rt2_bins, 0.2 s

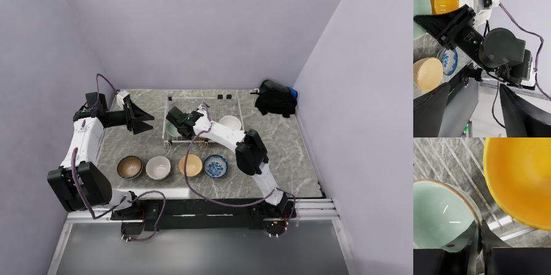R 360 89 99, 60 -2 -80, -51 -79 -36, 6. L 300 219 269, 39 -87 -30, 1 -32 95, 67. Camera -123 9 855, 51 -2 -86, -2 -100 2

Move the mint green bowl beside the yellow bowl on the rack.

0 128 128 128 128 128 128 255 128 128 128 128 128 128 60
